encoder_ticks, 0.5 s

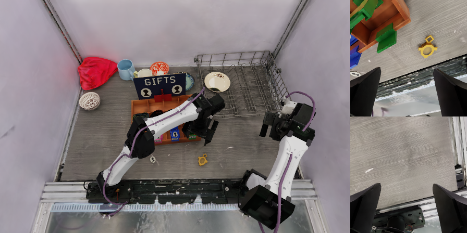R joints -34 54 56 -59 -10 -15, 190 -403 191, 53 -15 -83, -26 -96 0, 80. L joints -60 135 130 -80 2 -32, 208 -92 113, 1 -8 -100, -44 -90 6, 80. Camera -167 -5 978, 50 1 -87, -1 -100 -2
1659,2666,2687,1372,1935,1877,80,1367,3583,3522,1140,2072,1681,80

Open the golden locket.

1659,2661,2697,1367,1931,1872,79,1275,3660,3588,1107,2054,1622,80
